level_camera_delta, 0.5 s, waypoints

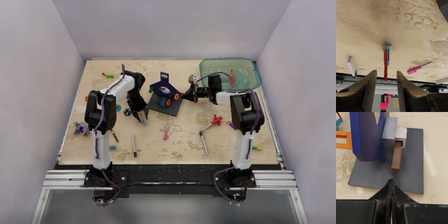R 85 882 586, -95 26 17, 18 3 98, 0. L -132 896 458, 12 96 -25, 90 0 43, 33. Camera 954, 0 87 48, 100 0 0

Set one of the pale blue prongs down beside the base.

R500500500500500500500 L502521498500503500496
